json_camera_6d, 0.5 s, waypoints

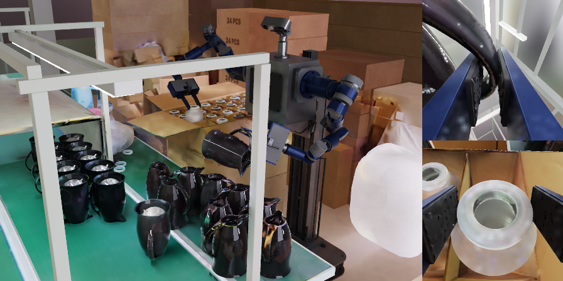R -93 -186 2306, 45 80 -41, -83 20 -52, 58. L 126 -37 1666, -89 -36 -28, 38 -92 -4, 11. Camera 946, 0 -94 -34
{"right": {"position": [-0.093, -0.186, 2.306], "rotation": [0.334, -0.572, -0.749, -0.829, 0.199, -0.522], "gripper": 0.058}, "left": {"position": [0.126, -0.037, 1.666], "rotation": [0.246, 0.142, -0.959, 0.384, -0.923, -0.038], "gripper": 0.011}}

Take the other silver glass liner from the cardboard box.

{"right": {"position": [-0.092, -0.285, 2.264], "rotation": [0.334, -0.580, -0.743, -0.829, 0.195, -0.525], "gripper": 0.017}, "left": {"position": [0.127, -0.037, 1.666], "rotation": [0.245, 0.142, -0.959, 0.384, -0.922, -0.039], "gripper": 0.000}}
